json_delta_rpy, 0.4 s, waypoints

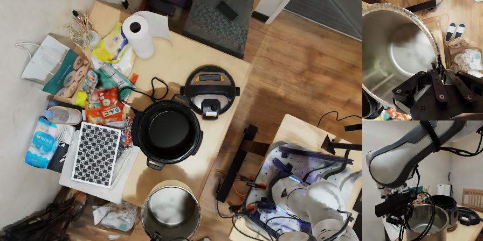R 487 360 256, -5 -25 -97, 17 95 -26, 11. Camera 576 -73 1238, 1 -3 -100, -91 -41 0

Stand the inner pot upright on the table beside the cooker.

{"arm": {"position": {"x": 11.1, "y": -6.9, "z": -101.5}, "rotation": {"roll": -1.1, "pitch": 0.1, "yaw": 0.5}, "grip": 0.00}}
